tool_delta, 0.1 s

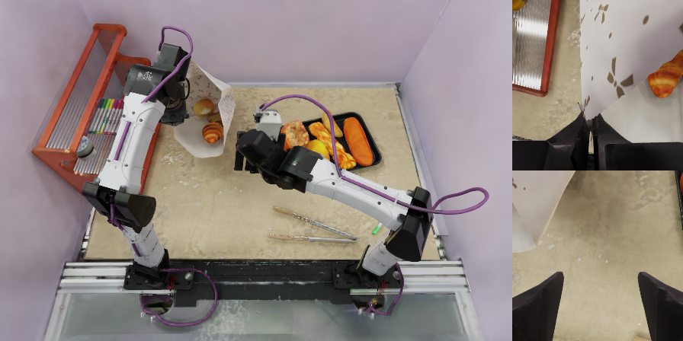R -8 733 433, -24 60 76, 97 23 13, 72. L -222 683 517, -20 85 48, 98 13 17, 4. Camera 977, 0 88 47, 100 0 0

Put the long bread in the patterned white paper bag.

R508522497507503501500 L500500500500500500496
